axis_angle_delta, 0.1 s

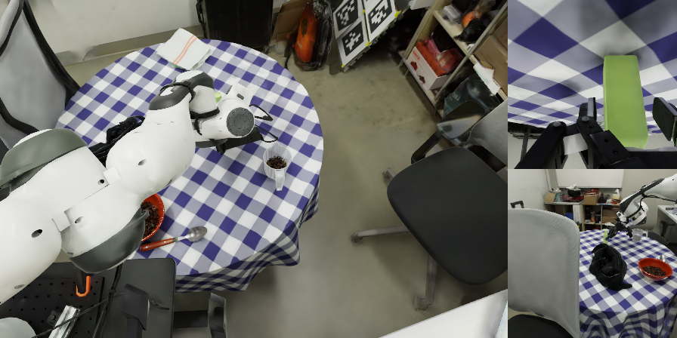R 686 -425 56, 67 20 -71, -29 96 0, 57. Camera 11 -503 921, 46 -2 -89, -5 -100 0

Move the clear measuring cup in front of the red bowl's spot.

position: 0.2 -0.4 0.8; rotation: -0.44 -0.90 -0.02 0.2; gripper: 6.0
